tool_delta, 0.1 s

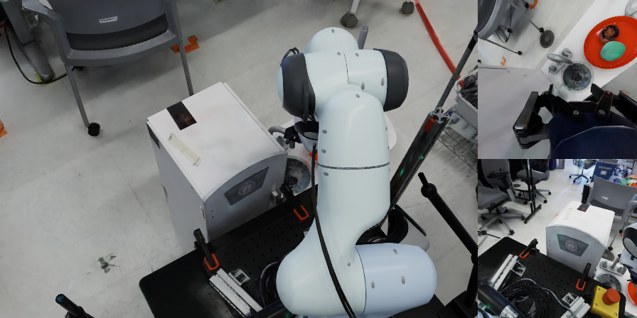R 184 1241 853, -30 90 32, 92 36 -15, 88. Camera 1068, 0 84 55, 100 0 0

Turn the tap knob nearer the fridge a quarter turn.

R500498494500501500500
